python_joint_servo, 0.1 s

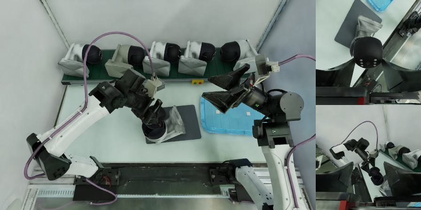R joints 4 43 58 11 -57 42, 176 -137 464, 43 87 24, 88 -35 -32, 86. L joints -44 79 83 -59 16 0, 197 55 244, 22 -59 -78, -77 -59 23, 73. Camera -175 8 951, 51 2 -86, 1 -100 -2
right.servo_j([0.062, 0.744, 1.016, 0.186, -0.987, 0.737])
right.gripper.move(0.086)
left.servo_j([-0.760, 1.376, 1.445, -1.027, 0.278, -0.009])
left.gripper.move(0.073)

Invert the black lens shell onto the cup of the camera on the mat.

right.gripper.move(0.087)
left.servo_j([-0.848, 1.494, 1.579, -1.182, 0.099, 0.094])
left.gripper.move(0.032)
